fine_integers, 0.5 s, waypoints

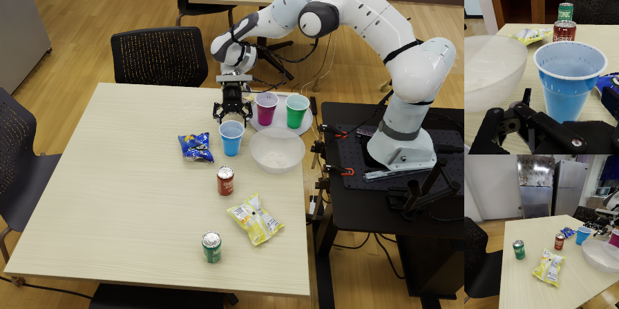R 540 -87 86, -11 94 -32, 99 12 -1, 86. Camera 467 919 1077, 5 -66 -75, -100 -8 0
54021,-8690,8641,-13482,-15060,-9574,8614

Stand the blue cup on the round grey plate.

54134,-4438,6652,-13508,-15048,-9761,8660
